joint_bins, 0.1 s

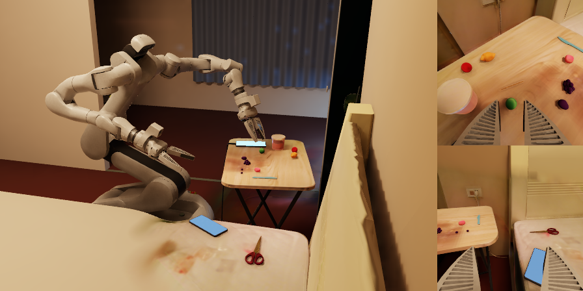R joints -128 3 7 -163 4 -16 5, 339 -255 211, 93 0 -36, 1 -100 1, 119. L joints -7 80 55 -127 -114 56 33, 533 199 199, 51 -26 -82, -46 -89 0, 43. Camera 1023 -1728 880, -32 88 -34, 94 34 0

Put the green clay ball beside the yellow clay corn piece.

128 128 128 128 128 128 128 253 128 128 129 128 128 128 128 93
